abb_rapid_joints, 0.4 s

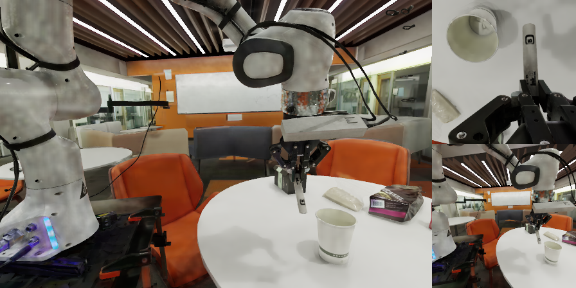R joints -33 15 22 -125 18 141 -105, 570 -64 209, 11 27 -96, -97 22 -5, 17. Camera 312 -527 385, 13 97 -18, 99 -14 -4
MoveAbsJ [-33.4,15.1,22.5,-124.7,18.4,140.5,-105.1], vmax, fine, tool0;
g_MoveTo 16.8;

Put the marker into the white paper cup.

MoveAbsJ [-39.8,27.7,24.8,-107.5,28.0,127.6,-114.4], vmax, fine, tool0;
g_MoveTo 0.3;
